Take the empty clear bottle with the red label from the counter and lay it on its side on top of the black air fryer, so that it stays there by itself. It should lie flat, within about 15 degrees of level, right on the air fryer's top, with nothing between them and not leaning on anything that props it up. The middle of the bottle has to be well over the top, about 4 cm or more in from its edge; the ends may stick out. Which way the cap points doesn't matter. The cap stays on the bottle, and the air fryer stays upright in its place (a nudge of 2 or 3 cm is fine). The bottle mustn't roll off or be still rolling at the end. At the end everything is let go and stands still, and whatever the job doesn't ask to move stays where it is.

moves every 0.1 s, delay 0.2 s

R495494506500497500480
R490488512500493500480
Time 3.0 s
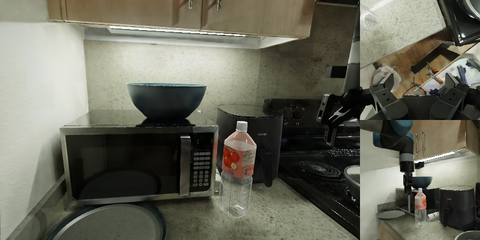C512 R589532341501600498596498473085

R479480523500488500482
R472476530500484500500
R463475539500481500500
R460477543500480501500
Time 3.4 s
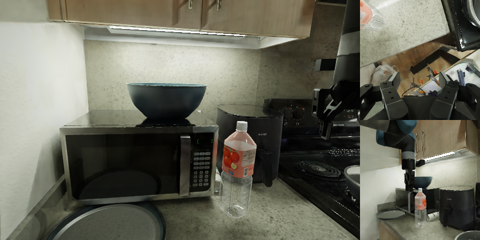C512 R583526348501600499599499485065

R457481546499480501500
R457484547499481500500
R456490548499480500500
R455494548500479500500
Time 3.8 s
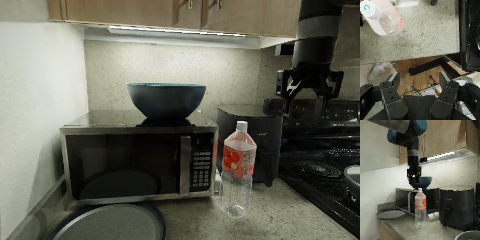C512 R568518365501600499600499510065

R456500547500478501500
R457504546500478500500
R466509538500480500500
R473511529500482500500
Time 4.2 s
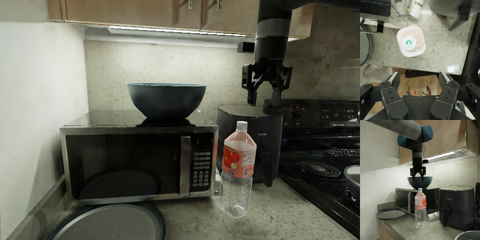C512 R553517382500600500594500535065

R486509514500490500500
R493504505499496500500
hold
hold
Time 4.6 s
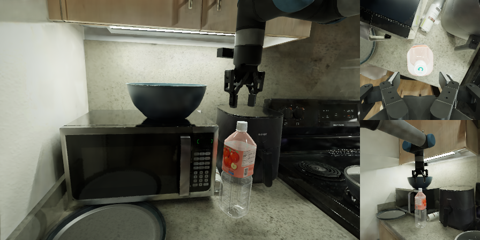C512 R546519390500600500587500549065

R500502500
R500502500
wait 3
R501510499
R502519499500499500500
R502531499
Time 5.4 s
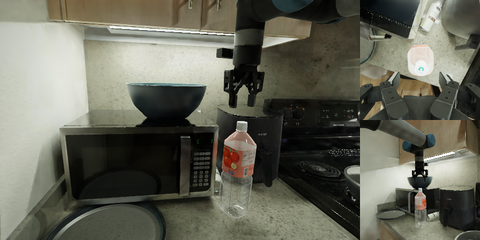C512 R546520390500600500587500549065

R502535499501498501500
R502531499
R502523499
R501515500
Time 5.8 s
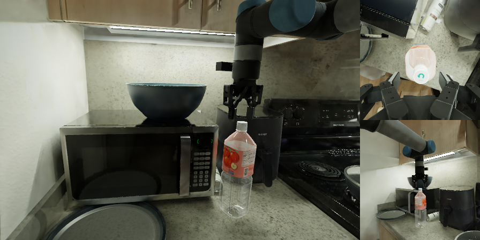C512 R546532390500600500586500551065

R501515499
R501509500500500500460
R501504499500500500460
R501500500500500500460
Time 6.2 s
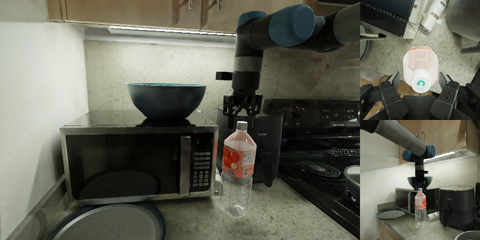C512 R546537389500600500586500551064

R501501500500500500460
R501500500500500500468
R501500500500501500472
R501500500500501500472
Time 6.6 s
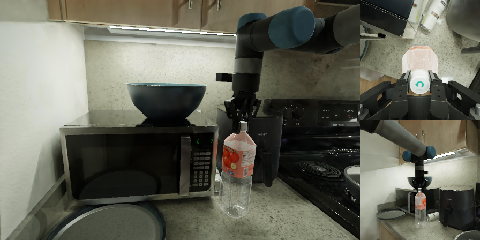C512 R546537390500600500586500551028

R500500500500500500472
hold
hold
hold
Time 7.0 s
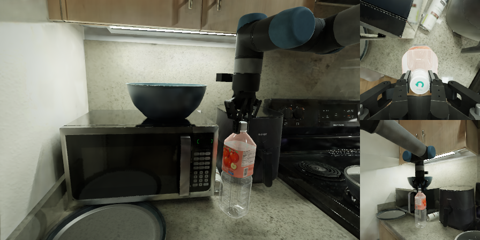C512 R547537390500600500586500551028

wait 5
R501488499
R501477498500500499490
R506456493502501499490
R510444489505502500490
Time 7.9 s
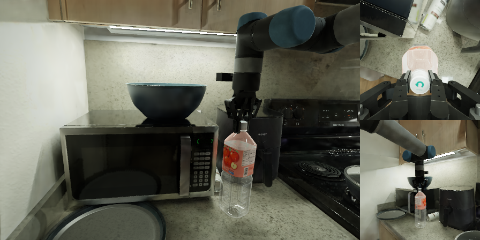C512 R547535389500600500586500551028

R518434480510505502490
R523434476513508503490
R532437469516511504490
R536441467519513505490
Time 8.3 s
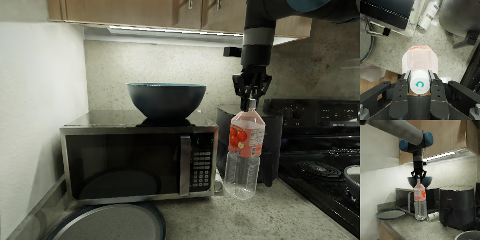C512 R552514383499600509589497546028

R541449465522514507490
R542452466525514508490
R543459471526512509490
R541463476527511510490
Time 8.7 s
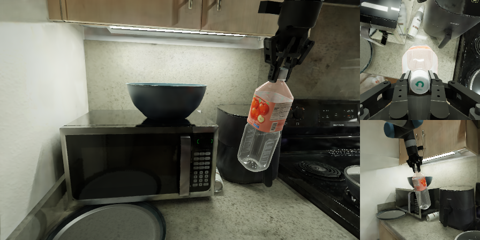C512 R565495371495594534595495530028

R539470484527509510490
R536473489528507510490
R529480497525504507490
R523485502521502505490
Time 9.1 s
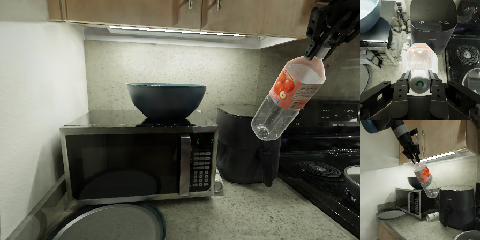C512 R579483364490576564599499517028

R512492504512500502490
R506496502505500501490
hold
hold
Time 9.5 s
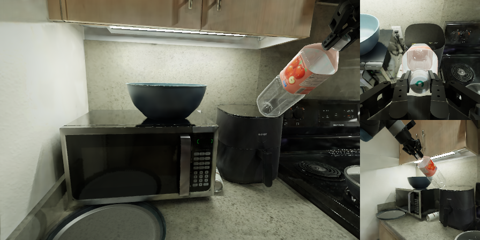C512 R585479364487562577599500516028

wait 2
R500499509505500500490
R500499517510500501490
R500504537518500503490
R500509550522499504490
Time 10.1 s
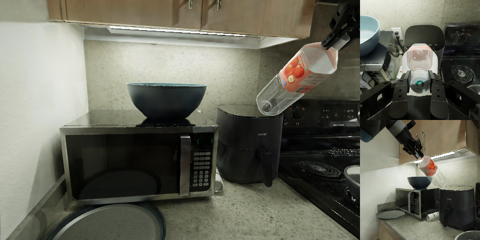C512 R585479367487558581599500516028

R499519564525499504490
R499524567524499504490
R498532568522500504490
R497536565520499504490
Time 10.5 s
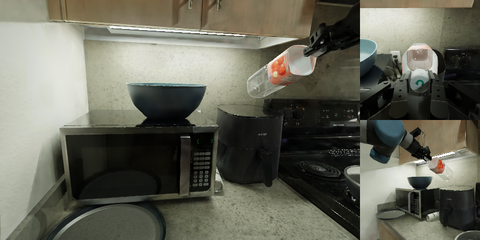C512 R585484387485531594599500516028

R497543561517499503490
R497547558515499503490
R497553552512500502490
R496556547511500502490
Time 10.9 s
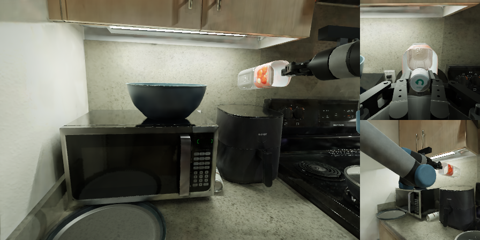C512 R585497410483507598599500517028

R497553535508500501490
R497549526506499501490
R498535514
R498525508
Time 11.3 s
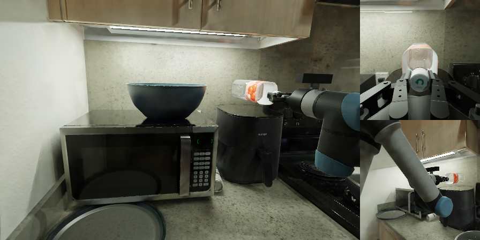C512 R584516424483496598599499517028

R499515503
R499515503
R499509502
R499505501
